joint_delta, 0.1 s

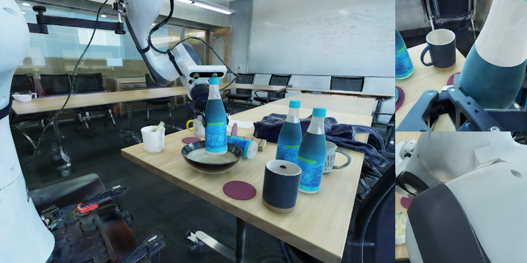R joints 36 39 -13 -97 -33 85 -35, 506 48 166, -30 -84 -45, -94 35 -2, 66. Camera 91 -380 325, 60 74 -30, 78 -62 0

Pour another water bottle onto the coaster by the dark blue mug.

R499499501504500496496460
